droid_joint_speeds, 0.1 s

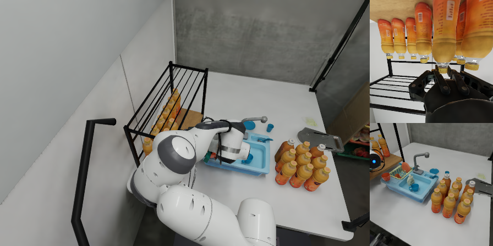R joints 82 58 -70 -145 143 67 -135, 492 286 319, 29 95 -14, -96 29 -1, 31. Camera -149 173 1152, 65 9 -76, 13 -99 0

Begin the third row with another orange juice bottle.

[0.00, -0.02, 0.01, 0.00, 0.00, 0.01, -0.01, 1.00]
